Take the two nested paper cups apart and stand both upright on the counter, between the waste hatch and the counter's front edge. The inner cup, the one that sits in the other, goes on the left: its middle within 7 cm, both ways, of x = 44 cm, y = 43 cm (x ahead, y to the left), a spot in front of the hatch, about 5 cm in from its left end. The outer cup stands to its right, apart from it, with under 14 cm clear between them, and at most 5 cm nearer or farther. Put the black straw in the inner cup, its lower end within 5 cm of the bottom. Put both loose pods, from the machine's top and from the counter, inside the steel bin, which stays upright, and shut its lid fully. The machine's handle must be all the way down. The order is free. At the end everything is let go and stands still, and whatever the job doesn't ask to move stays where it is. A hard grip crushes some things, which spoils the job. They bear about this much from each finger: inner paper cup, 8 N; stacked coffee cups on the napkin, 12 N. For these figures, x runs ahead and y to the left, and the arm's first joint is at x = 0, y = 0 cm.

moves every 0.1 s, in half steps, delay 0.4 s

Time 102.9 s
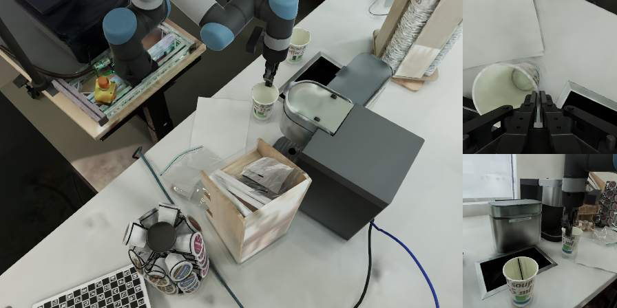C563 R531748444496599488533513593004

R500504535
R498504537
R499504528
R500504530
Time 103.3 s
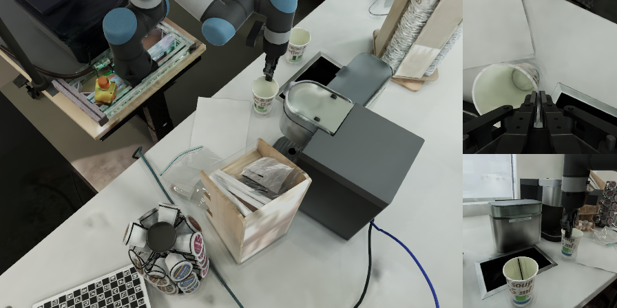C563 R531748449496599488534513593004

R501504531
R501504537
R501504537
R501504528
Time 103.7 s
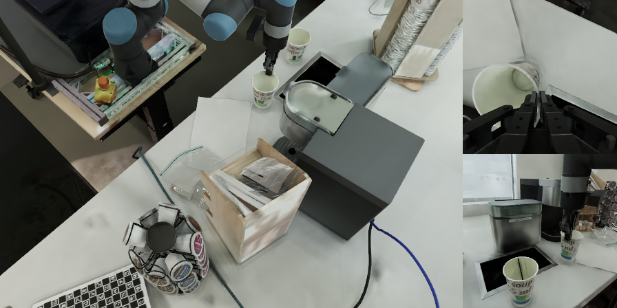C563 R531748455496599488534513593004

R504504529
R503504530
R505504536
R507504534
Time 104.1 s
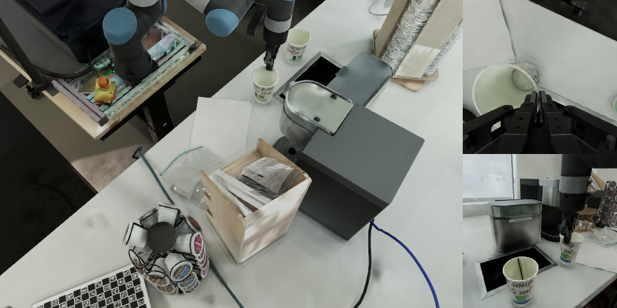C563 R532748460496599488534513593004

R506504527
R506504527
R509504527
R511506533
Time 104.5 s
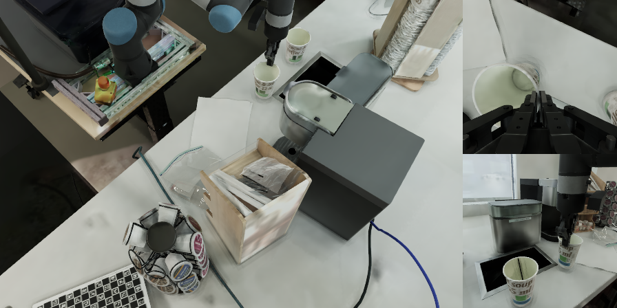C563 R533748466496599488534513593004

R514506533
R510506526
R510506523
R509506522
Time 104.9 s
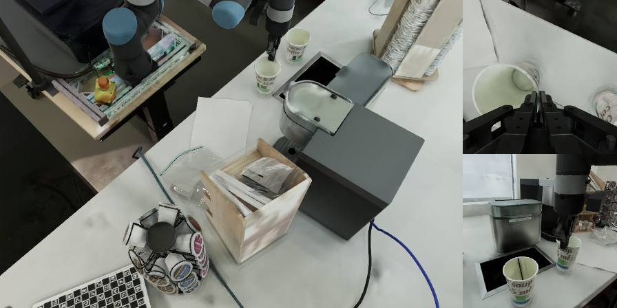C563 R534748470496599488534513593004

R510508526
R510506523
R509508522
R509506519
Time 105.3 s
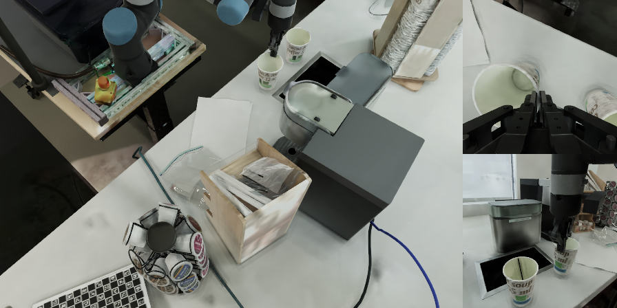C563 R536748475496599488534513593004

R506506516
R506506513
R506508513
R506510513
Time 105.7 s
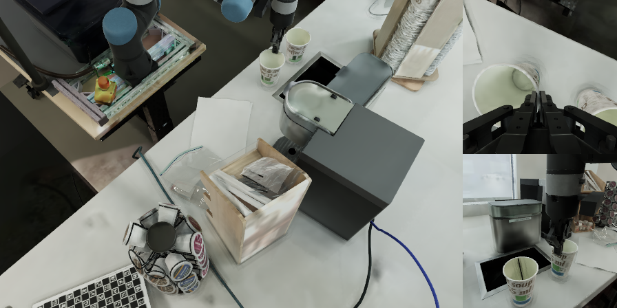C563 R538748479496599488534513593004

R505508512
R505508512
R505506509
R505508509
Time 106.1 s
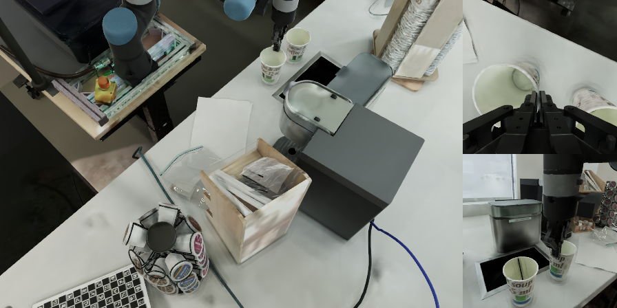C563 R539748481496599488534513593004

R504508507
R502508509
R504506507
R504506507
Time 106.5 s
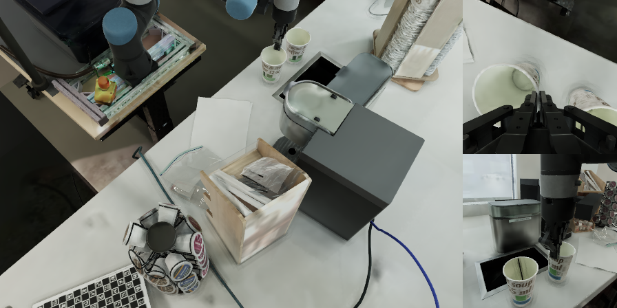C563 R540749483496599488534513593004

R503508506
R501510504
R501512501
R500514503
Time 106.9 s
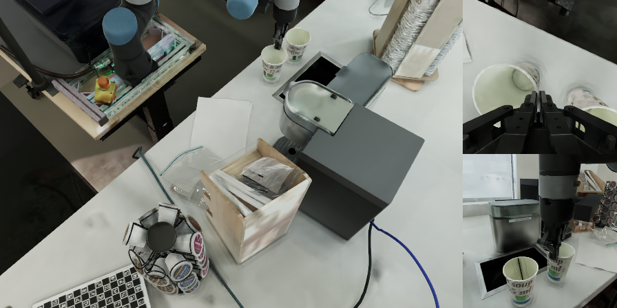C563 R540749484496599488534513593004

R500514503
R500514503
R500514503
R500514503
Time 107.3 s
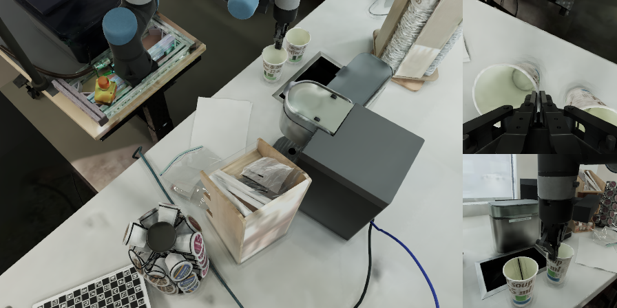C563 R541749484496599488534513593004

R498512504
R499510501
R497508503
R499508501
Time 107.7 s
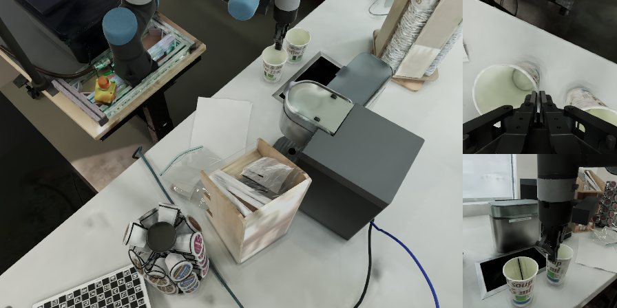C563 R541750484496599488534513593004

R499508501
R500506500
hold
hold
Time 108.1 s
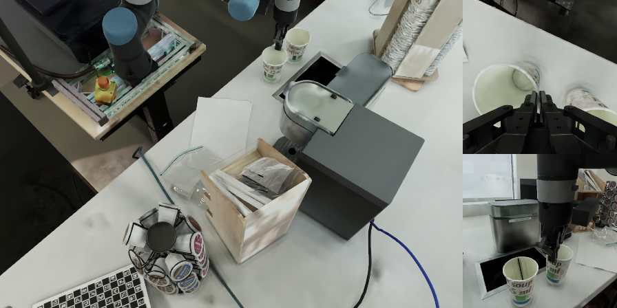C563 R541751484496599488533513593004

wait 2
R500500500500500500514
R500500500500500500513
R500500500500500500511
hold
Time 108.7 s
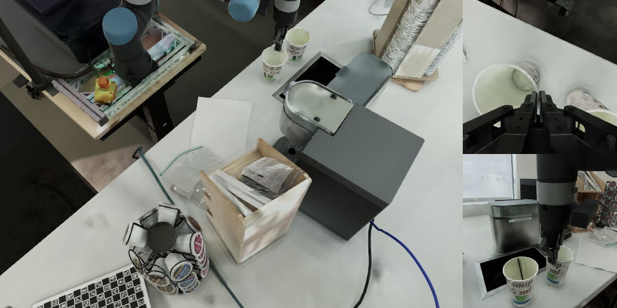C563 R541752484496599488533513593004

hold
hold
hold
hold
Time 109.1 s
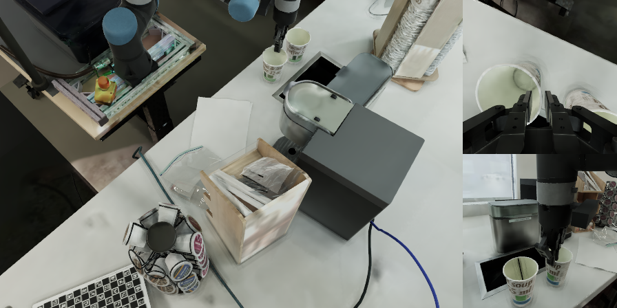C563 R541752484496599488533513593017

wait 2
R500488500
R500476500
R500466500
R500462500
R500460500
R500460500
R501460501
R503466500
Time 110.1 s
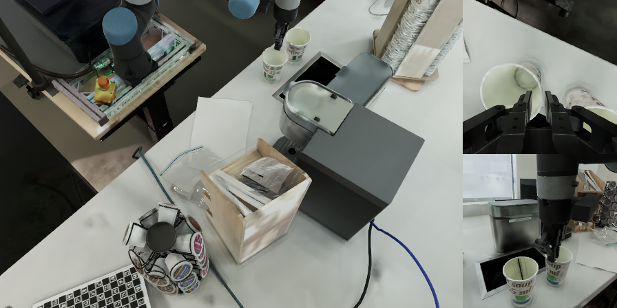C563 R540748484495599488533513593017

R503464500501500499540
R500464500501500499540
R500458500501500499540
R500458500499500499540
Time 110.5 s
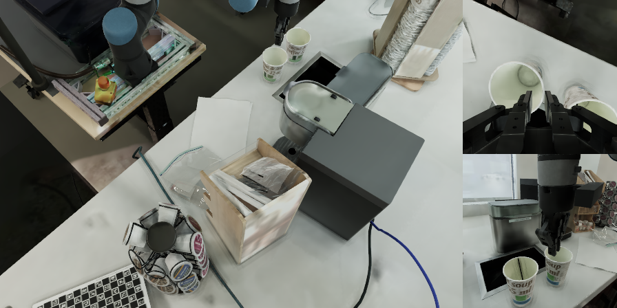C563 R540743485495599488533513593017

R501458499499500499540
R500458500499500499527
R500458500500500500514
R500464500
